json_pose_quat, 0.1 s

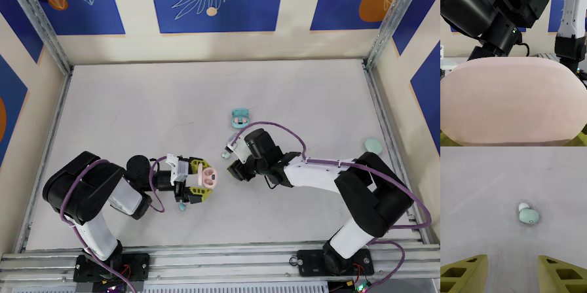R 296 -48 48, 45 49 -74, 75 -66 2, 38. L 196 34 141, -1 -100 0, -100 1 1, 58. Camera -179 -1 959, 51 0 -86, -2 -100 -2
{"right": {"position": [0.296, -0.048, 0.048], "rotation": [0.138, -0.848, -0.390, -0.331], "gripper": 0.038}, "left": {"position": [0.196, 0.034, 0.141], "rotation": [0.504, 0.500, -0.501, 0.495], "gripper": 0.058}}

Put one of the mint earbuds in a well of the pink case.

{"right": {"position": [0.324, -0.038, 0.059], "rotation": [0.133, -0.845, -0.334, -0.395], "gripper": 0.037}, "left": {"position": [0.194, 0.035, 0.139], "rotation": [0.506, 0.501, -0.501, 0.492], "gripper": 0.048}}
